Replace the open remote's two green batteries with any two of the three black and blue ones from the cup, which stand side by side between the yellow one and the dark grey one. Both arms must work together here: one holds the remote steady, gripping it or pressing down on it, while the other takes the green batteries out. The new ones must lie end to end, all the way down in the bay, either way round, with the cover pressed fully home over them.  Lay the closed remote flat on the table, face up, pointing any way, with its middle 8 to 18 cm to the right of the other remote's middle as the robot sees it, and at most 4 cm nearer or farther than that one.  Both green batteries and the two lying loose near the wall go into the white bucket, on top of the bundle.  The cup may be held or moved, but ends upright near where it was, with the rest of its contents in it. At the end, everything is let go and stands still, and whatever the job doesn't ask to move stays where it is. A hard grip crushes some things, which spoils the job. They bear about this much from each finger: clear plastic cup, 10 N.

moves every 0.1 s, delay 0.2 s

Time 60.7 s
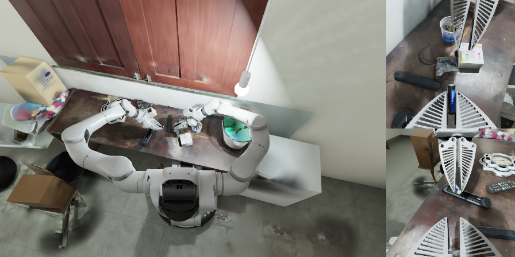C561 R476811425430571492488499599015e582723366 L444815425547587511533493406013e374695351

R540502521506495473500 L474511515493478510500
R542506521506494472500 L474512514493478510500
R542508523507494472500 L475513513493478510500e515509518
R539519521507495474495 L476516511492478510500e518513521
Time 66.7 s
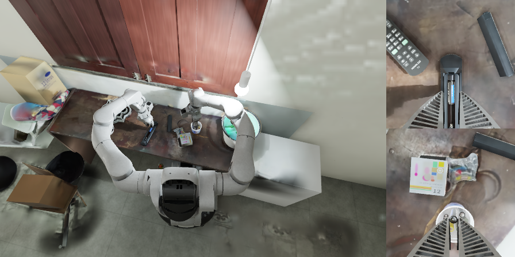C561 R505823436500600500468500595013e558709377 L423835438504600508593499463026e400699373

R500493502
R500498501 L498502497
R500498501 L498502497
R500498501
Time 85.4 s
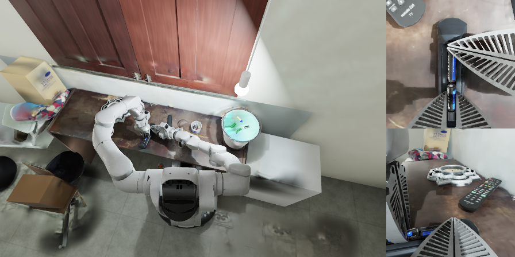C561 R422842441420538546550500587000e534765342 L416845420497599490595500470012e403703375

R502504499 L502501502499500500514e512498504
R500500500500500500500 L500500500500500500509
L500500500500500500507
L499502502
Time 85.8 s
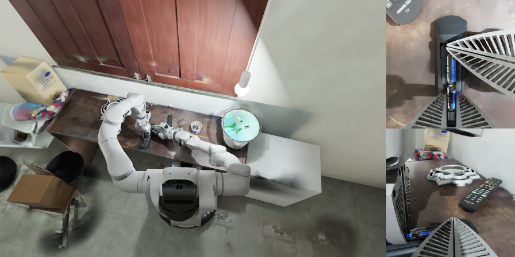C561 R422842440420538546550500587000e534765342 L416844419497599487595499470020e410704377

L500500504
L500499505
L500499505
L500499505
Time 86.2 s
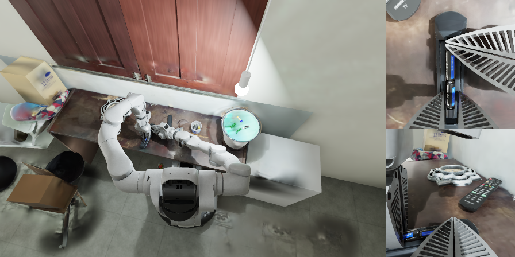C561 R422842440420538546550500587000e534765342 L416845418496599486595499469020e408704377

L500499505
L500496505503500500500
L501493505505500499500
L503491509509500497500
L503489514512500496500
L503492515512499496490
L503495515510499497490
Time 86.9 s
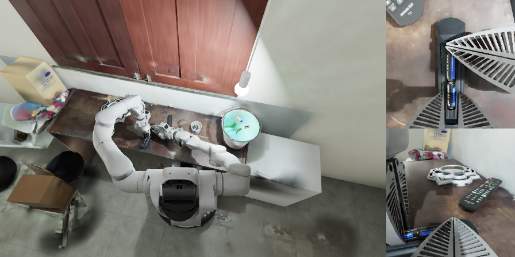C561 R422842440420538546550500587000e534765342 L416842421498600496595500468020e399702373

L503498509505499498486e493494495
L501499506502499499491e500495500
R500499500 L503499506
R499498500 L503501505
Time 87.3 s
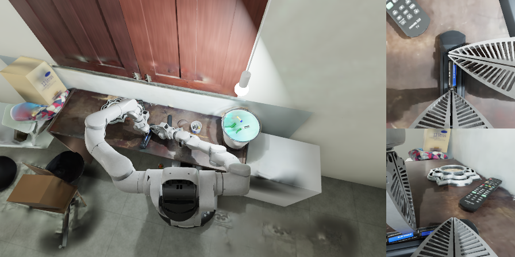C561 R422842440420538546550500587000e535765342 L416842423501600504595500469000e392700368

R503491498 L502502503
R508483496 L502503502
R512478498 L501504502
R513477499 L501504502
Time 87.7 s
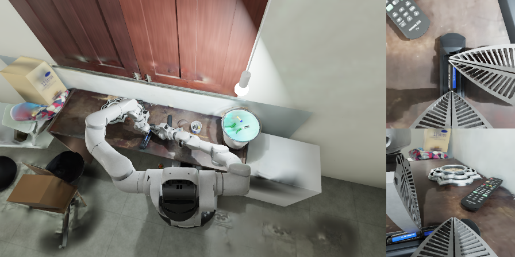C561 R423840438420539546550501587000e541766343 L417842424501600504595500469000e393700369

R508485500 L500502502
R503492502 L500501502
R500496503 L500501502
R499495503 L500501502
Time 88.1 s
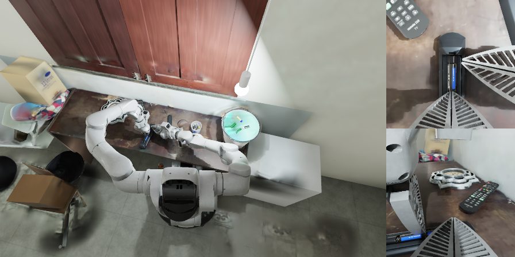C561 R426835437420539546550500587000e551765344 L417843424501600504595500469000e393700369

R499495503 L500500502
R499495503 L500500502
R499496502
R499497501
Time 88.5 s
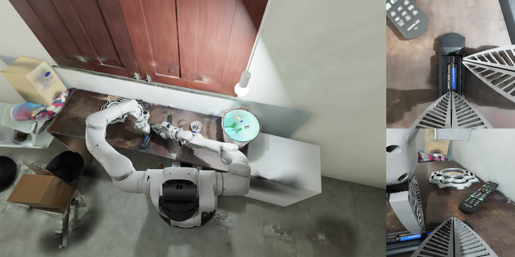C561 R426835438420539546550500587000e551765344 L417843424502600504595500470000e393700369

R499498500
hold
hold
R505498498503500496506 L500490500501499500514
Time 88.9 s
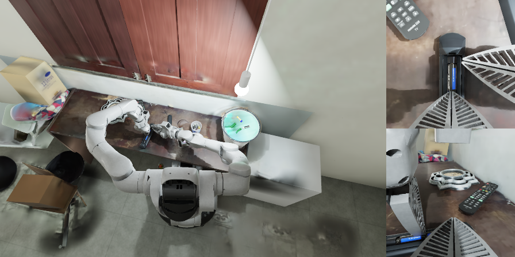C561 R426834438420539546550501587000e553764345 L417843424502600504595500470000e392699369

R511497495505500491506 L500480500501498500509
R521496490509500484507 L515472509503494499519
R528495488512500479506 L528469517504491499511
R533493486513499476506 L545480528506490499517
R534491487514499475506 L555492534506490499511
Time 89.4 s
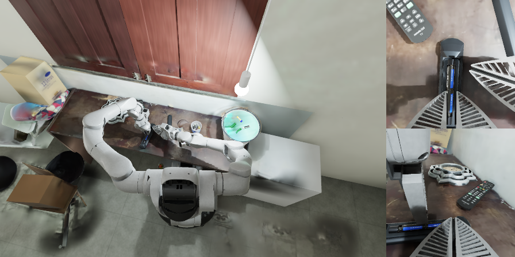C561 R433833433429548551549482585002e560761348 L422835427501600508597501477019e393698369

R534489487515499475506e510490508 L561498534505490499515e530516519
R532489485515499475505e500496504 L561500534505489499511e534518518
R531491485514500475505 L556508525504490499513
R529492486514500475500 L551509524504492499508
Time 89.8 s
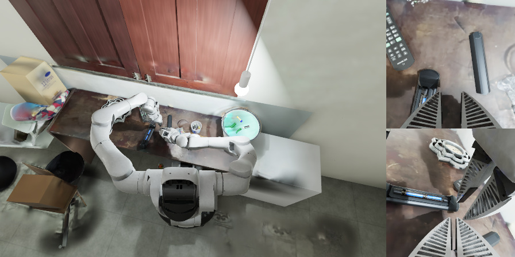C561 R447831427448560561536451579008e565756351 L444832442500599517600501493037e402700374

R522501490514499475500 L533515514502495499505
R516510496514499475500 L516522504
R505525506512499476500 L506515499
R497534514512499478500 L502506498
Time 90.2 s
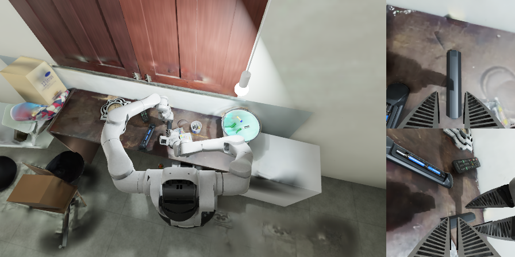C561 R458831425471561574514427567011e556758352 L457837448499598521600500501045e413705378

R494527515510500483500
R493520510507500488500 Le504492502
R495510504504500494500 Le504491502
R496503499 L504494504
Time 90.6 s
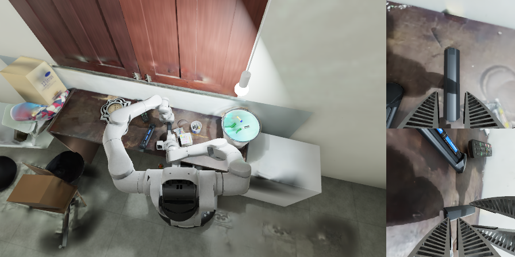C561 R458842431486556581493417556011e540761349 L456840447499598520600501501045e415706379

R497501498 L503498500
R498500499 L500501497
R498500499 L500501497
hold
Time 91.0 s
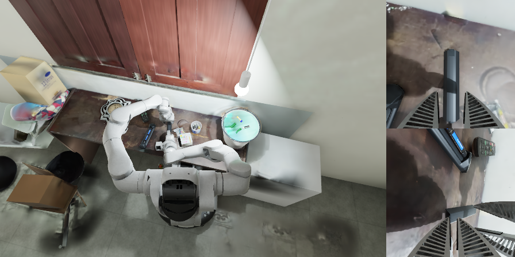C561 R457843431487556582492417555011e536761348 L457839448499598520600500501045e416705379

hold
hold
hold
hold
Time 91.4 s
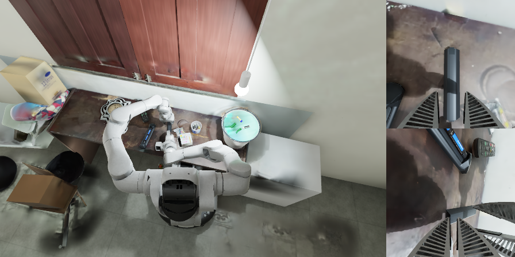C561 R457843431487556582492417555011e535761347 L457839448499598520600500501045e416705379

R499506503 L500508501
R498512506 L500515502501500499500
R498511508 L498520502
R498506509 L497520501
R499501511 L497516501
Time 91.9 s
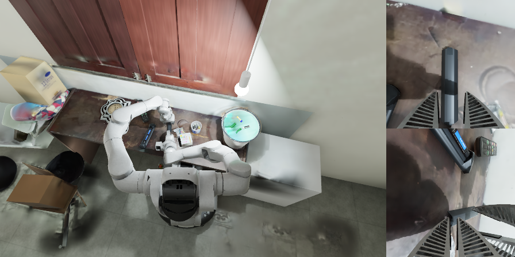C561 R456846433487556582492417555011e534761347 L458843449501598521600499501045e418707379

R499498514 L498513500
R500498510500500499495e497493508 L498508499
R500497505500500500495e498494506 L497504498
R499496503500500500495 L497502500
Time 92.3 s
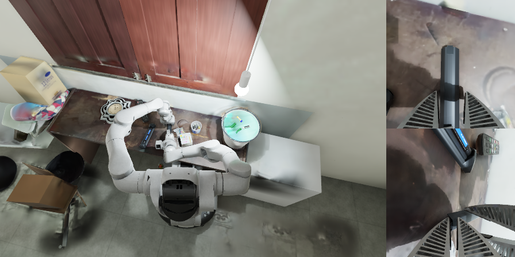C561 R456848436487556582492417556007e533760348 L458847449501598521600499501045e420710379

R500499502500500500495 L497502500
R501500501500500500495 L497502500
R502500501500500500495 L497502499
R502500501500500500508 L498501499
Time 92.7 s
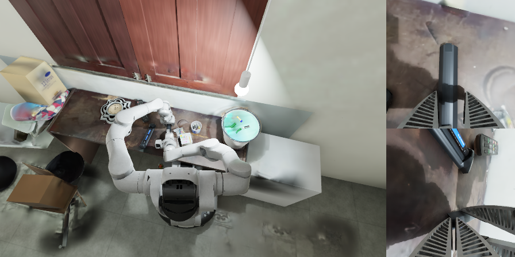C561 R456847436487556582492417555005e532759349 L458848449501598521600499501045e420710379

hold
hold
hold
R500496500
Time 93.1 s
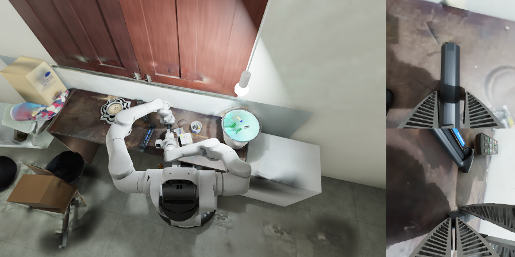C561 R456847437487556582492417555005e533759349 L457848449500598521600499501045e420710379

R500492500
R501489502
R501487504
R501491503 L500500500501500500495
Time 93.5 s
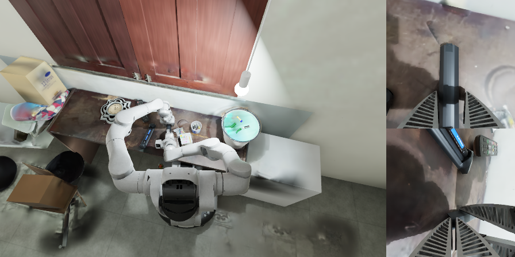C561 R456845436486556581492417556005e533759350 L457848449500598521600499501045e420710379

R502495503 L500500500501500500495
R501497502 L500500501500499500495
R500497502 L501500501500500500495
R500497502 L502500499500500500495
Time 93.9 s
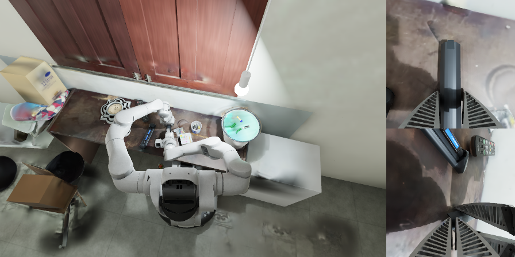C561 R456843436486556582492417556005e534758351 L457848449500598522600500501040e419710379

R500497502 L502500499500500500495
R500497502 L501500499500500500495
R500498502 L501500499500500500495
R500498502 L501500500500500500508
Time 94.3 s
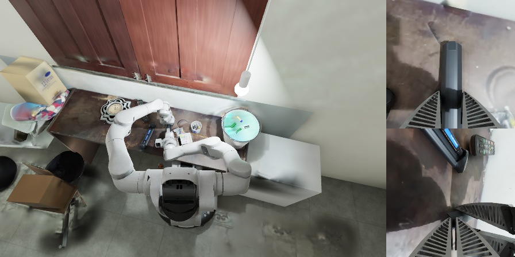C561 R456843436487556581492417556005e534758351 L457848449500598522600500501035e420710379

R500498502500500500514
R500498502500500500510
R500500500500500500505
hold
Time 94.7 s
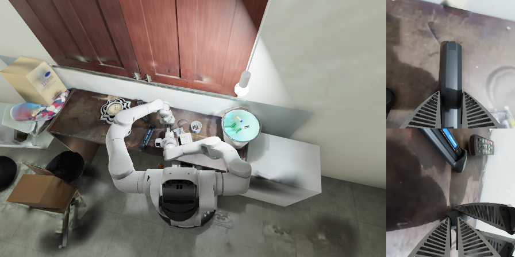C561 R456842437487556582492417556015e534758351 L457848449499598522600500501035e420710379

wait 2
R500499493
R501497486
R501497482 L500498500
R502500480 L499496500
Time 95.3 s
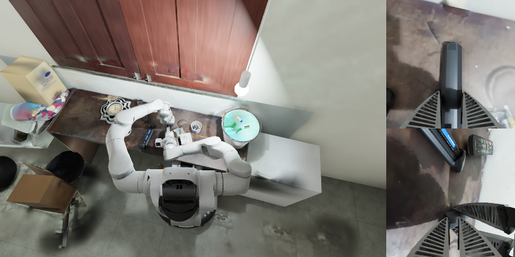C561 R456841436487555582492417555015e534758351 L457848449500598522600500501035e420710379

R503502487 L498491501
R502504493 L498487503
R502504497 L499489504
R502504497e498497503 L499494504
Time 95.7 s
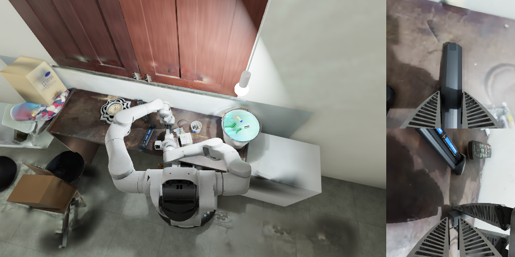C561 R456840431486555582492417555015e536759350 L457846448500598521600500501035e419709379

R502503497e498497503 L499497503
L499498503
L499498502
L499498502
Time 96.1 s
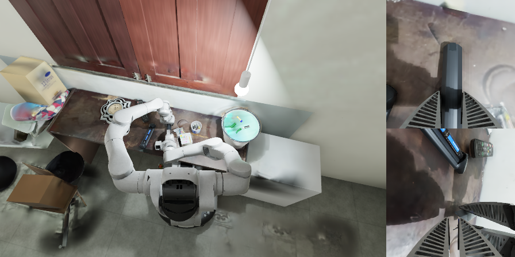C561 R457840431487556582492417556015e536759350 L457845448500598521600500501035e418708379

L499498502
L499499502
hold
hold
hold
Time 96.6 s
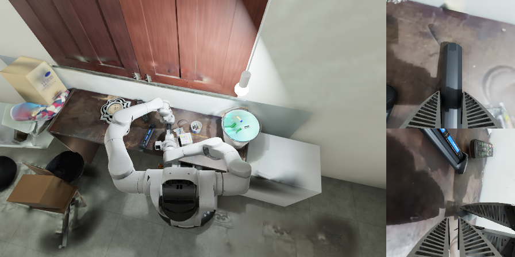C561 R457840431487556582492417556015e536759351 L457845448500598521600500501035e418708379

R499497499497500504500 L497490499501502500500
R499493498495501508500 L495480498502504499500
R502485501490502516500 L481483489503506499500
R502481500487502521500 L467491480503507500500
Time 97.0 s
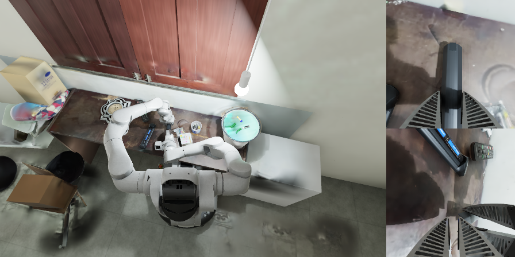C561 R456839429484558580496419559015e541757352 L457841447501597522600499498035e413706377

R506475501485503525500 L460497473502507500500
R508475499483504526500 L461498473502506499500
R514476491483504527508 L461499472503506499500
R518478484483503528508 L461500472503506500500
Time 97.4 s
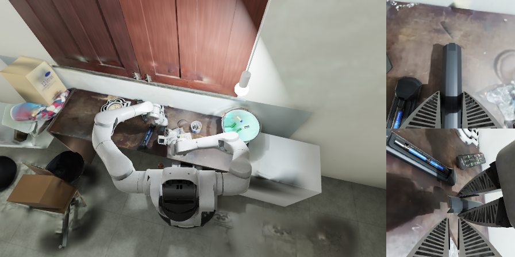C561 R455831426464566566523437575015e561753355 L443839439504597526599499488035e397701371

R522481478482503528513 L462499472502506499500
R523482476482504527509e563495456 L462499472502506499500e461501461
R522485476483504525511e551498453 L461500470502506500500e464503457
R522491474484503523508 L460506464501506500500
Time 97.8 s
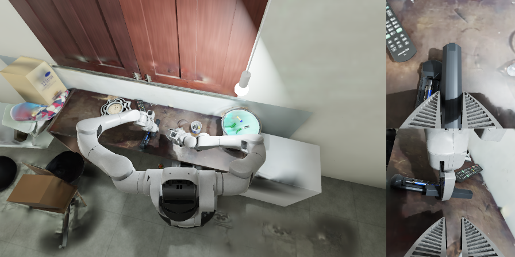C561 R459821418440560552545471585029e586748346 L428837430507595531598500478035e381700358

R517494481488503518508 L471512472500504499500
R514495488491503512500 L482516481500502499500
R508498494495501506500 L493512490
R505500500 L499506494
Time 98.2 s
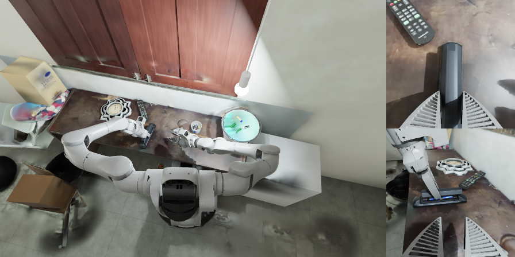C561 R464817410427551545551497586038e598747334 L417840422509594532596500472035e372700347

R502501502 L502502498
R502500502 L502502498
L502502498
L502502498
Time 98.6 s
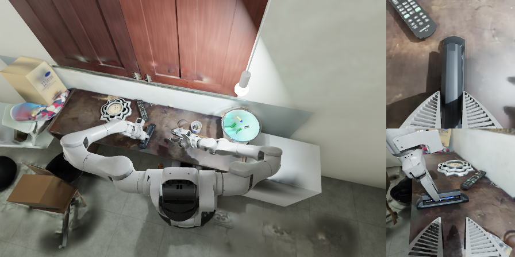C561 R465817409425550544551501586039e600747331 L415842420509594532596500472035e371701346

L501501498
hold
hold
hold
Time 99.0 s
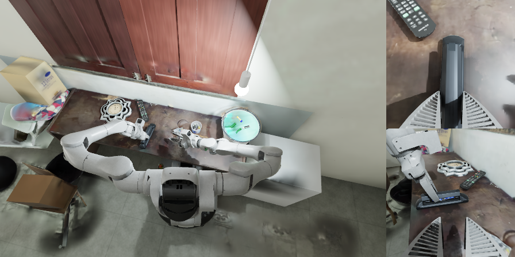C561 R465817409425550544551501586039e600747331 L416842420510594532596500471035e371701346

hold
L500504500499500500490
L501507500
L500508500
L500507500
L499504500500500500514
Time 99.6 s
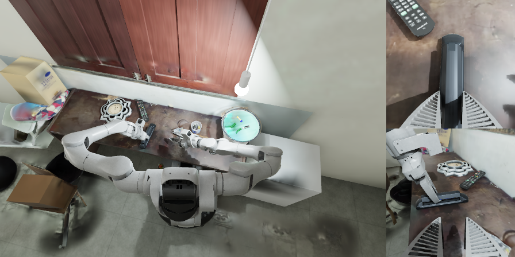C561 R465817409425550544551501586039e600747331 L416844420510595531596499471035e372702347

L500502500500500500508
L499501500500500500505
hold
hold
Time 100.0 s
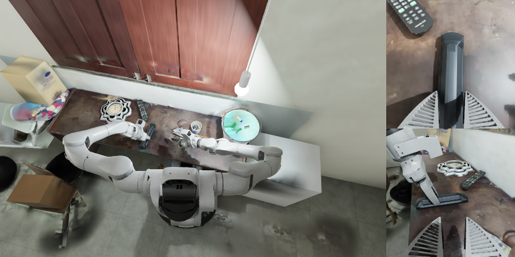C561 R465817409425550544551501586039e600747331 L416845420510595531596499471043e372702347

hold
L500493503
L501487505
L504486512
L506490517
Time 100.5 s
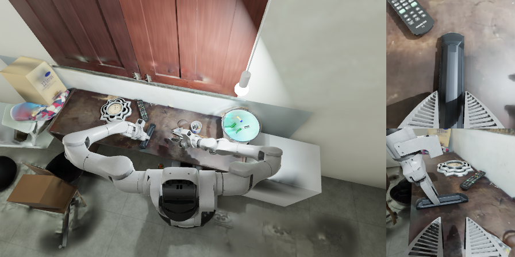C561 R465817409425550544551501586039e600747331 L416844420510595531596499471043e372702348

L504495512500500501480
L503497504500500500480
L501498501500500500493
L501498501
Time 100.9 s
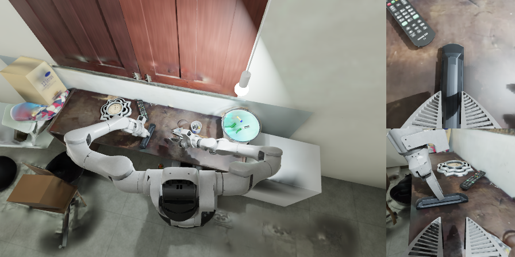C561 R465817409425550544551501586039e600747331 L417841425509595531596500471021e374701350

L501498501
L501498501
hold
L501502500
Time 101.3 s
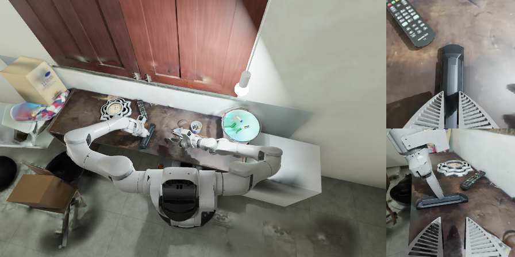C561 R465817409425550544551501586039e600747331 L417841425509595531596500471022e374701350

L501505500
L500508499
L500508500
L499506500
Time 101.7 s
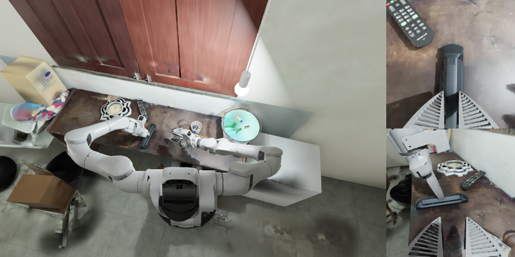C561 R465817409425550544551501586039e600747331 L418842425509595531596500472022e374701350

L499503500
L499502499
L500502499
L500502499
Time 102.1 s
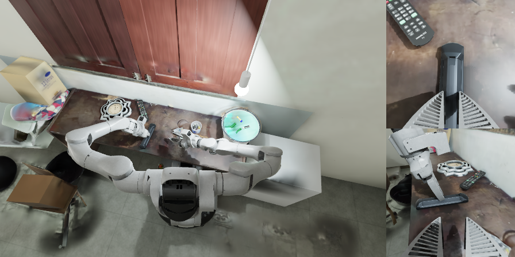C561 R465817409425550544551501586039e600747331 L418843425509595531596500472022e375702351

hold
hold
hold
L500500499500500500518
L500499499500500500518
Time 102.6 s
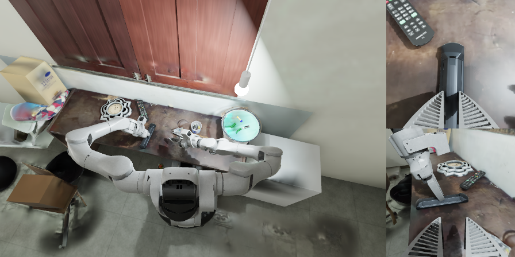C561 R465817409425550544551501586039e600747331 L418843425509595531596500471022e374702351

L500498501500500500532
L499498501500500500524
L499498502500500500513
L499498502
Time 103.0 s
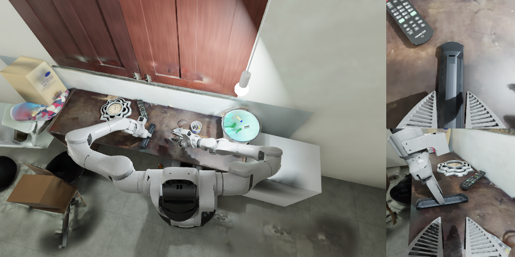C561 R465817409425550544551501586039e600747331 L418843424509595531596500471060e374702351

L499498501
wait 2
L501503502498500500500
L501507503497501501500
L502509503496501501500
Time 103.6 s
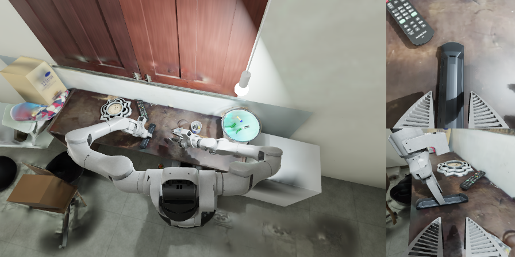C561 R465817409425550544551501586039e600747331 L417843425509595530596500471061e375702352

L503510502496501501500
L503510502496501501500
L504510501496501500500
L503506500497501500494
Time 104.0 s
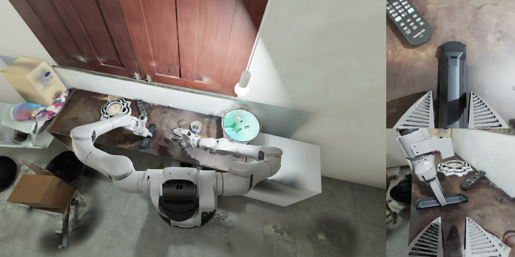C561 R465817409425550544551501586039e600747331 L417847426508596526595501470061e379703356

L502503499499500500494
L502501499500500500488
L502501499500500500488
L501500500500499499488
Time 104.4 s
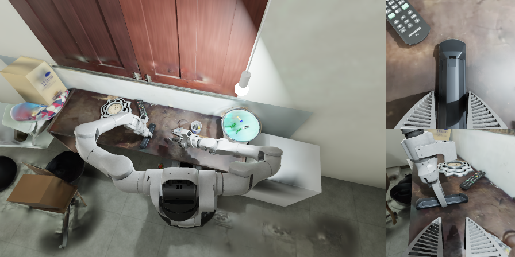C561 R465817409425550544551501586039e600747331 L418848427507597523595500469051e381704359

L501500500500499499488
L501500500500500500494
L501500500500500500494
L501500500500500500494
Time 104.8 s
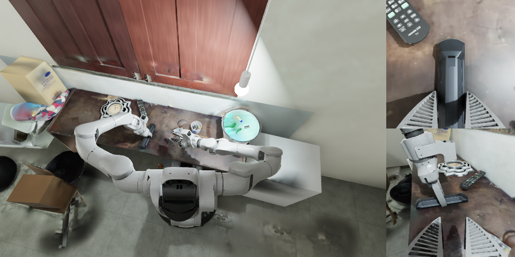C561 R465817409425550544551501586039e600747331 L418848426507597523595500469048e381703359

L500500500500500500504
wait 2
R500496500496502503500 L500490500
R501492500492505506500 L500480500
R502486501487507510507 L502469502500498495500
R502483501483508512507 L505463503499496491500
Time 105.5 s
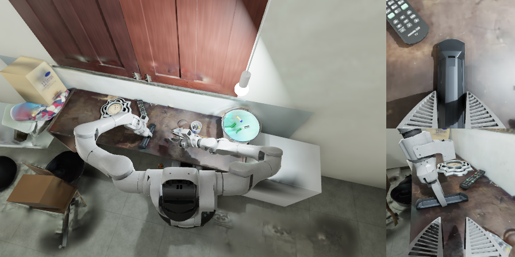C561 R466816409425550544554507584039e600746331 L419845426508597523595500469048e380702357

R503481502482509513508 L507467503498493486500
R503480502482510514505 L509473503497491482500
R503480502482510514507 L507479503497490481500
R503480502482510514505 L508480503497490481500
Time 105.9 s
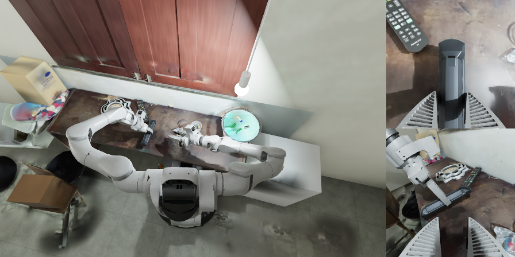C561 R467809410421546541559538571049e603745329 L423833427525594522596480478048e376698352

R504480502482509514507 L508482502497490481500
R504481502481509513506 L508483501496490481500e494508490
R504481503481510513508e504500491 L509483501496490480500
R503480502482510513506e504501490 L508489495495490480500
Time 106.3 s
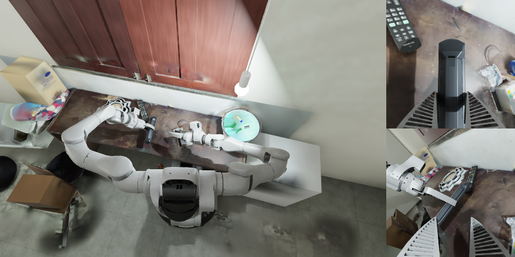C561 R468801410418541540557566549057e605743326 L428823430547585524588453492048e373698348

R503487496481509513507 L508488496496490481500
R504484499481509514505 L509484500496490480500
R504482503481510514507 L510483501496491480500
R503483504481510513505 L510484500496491481500
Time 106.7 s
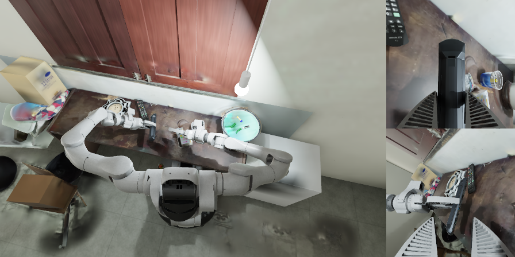C561 R469793410416535541546586521065e606742324 L433816430567569527571430507048e372702347

R498485506482510513506 L512484499496491480500
R495487507482510513500 L511485499496491480500
R485494511482509514500 L511486498496491480500
R476500514482509514500e480526507 L511486498496491480500
